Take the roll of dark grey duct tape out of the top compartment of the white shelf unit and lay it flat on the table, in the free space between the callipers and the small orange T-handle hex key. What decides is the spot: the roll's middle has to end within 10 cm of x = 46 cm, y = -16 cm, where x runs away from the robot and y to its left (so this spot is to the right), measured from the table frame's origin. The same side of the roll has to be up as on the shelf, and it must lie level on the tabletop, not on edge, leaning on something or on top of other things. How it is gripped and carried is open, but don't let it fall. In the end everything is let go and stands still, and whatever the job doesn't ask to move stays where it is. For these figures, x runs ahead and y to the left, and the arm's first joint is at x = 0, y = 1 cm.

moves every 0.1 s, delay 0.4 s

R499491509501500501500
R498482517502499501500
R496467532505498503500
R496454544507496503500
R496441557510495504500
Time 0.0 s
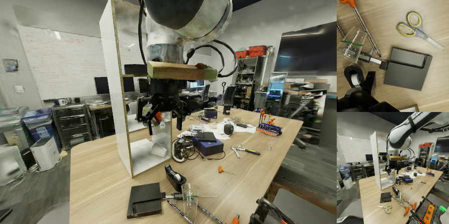C517 R499540327501600496408499461080e597441267

R496433565512493505500
R495429569514492506500
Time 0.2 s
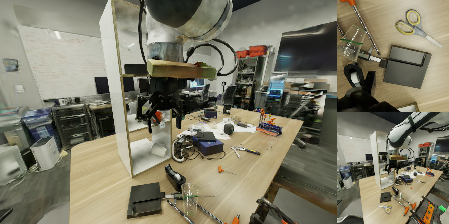C517 R498537330499600498408498461080e597440268

R495429571516491506500
R492431573517491506500
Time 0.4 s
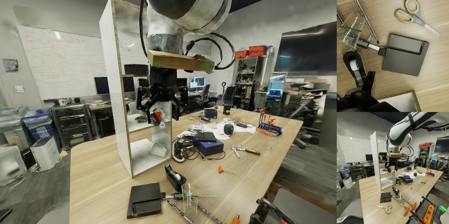C517 R497532335496600501408497460080e598440268

R489434575518491507500
R484437579518491507500
